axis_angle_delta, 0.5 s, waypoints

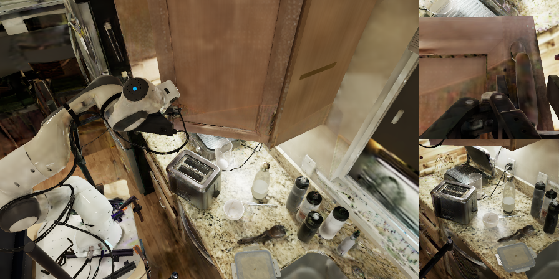R 401 105 604, 33 49 -81, -83 56 1, 40. Camera 258 -706 1340, 24 63 -74, 93 -36 0

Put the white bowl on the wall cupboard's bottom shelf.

position: -5.8 0.3 2.2; rotation: -0.09 0.10 -0.99 19.4; gripper: 2.0
